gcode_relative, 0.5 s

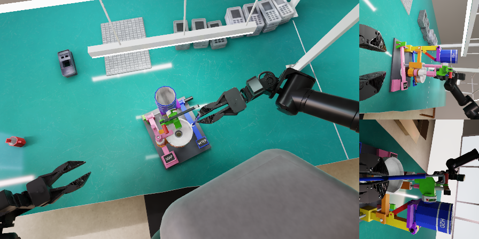R 345 -57 169, -20 94 -28, 97 24 9, 7. L 261 359 152, 35 -91 -23, -93 -36 0, 36. Camera 168 51 861, 27 -6 -96, -21 -98 0

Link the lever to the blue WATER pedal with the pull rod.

T1 G91 G1 X1.1 Y0.0 Z12.4 A0.2 B-0.4 C0.0 S0.0
T2 G91 G1 X0.0 Y0.0 Z0.0 A0.0 B0.0 C0.0 S37.1
